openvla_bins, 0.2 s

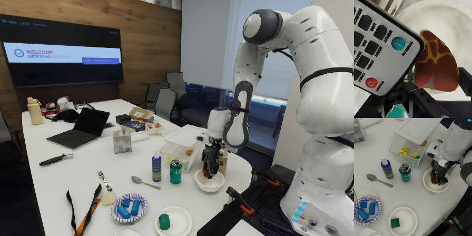R 155 281 877, -11 94 32, 24 34 -91, 63. Camera 637, 2 -94 -33

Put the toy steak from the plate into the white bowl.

127 138 131 128 129 125 67
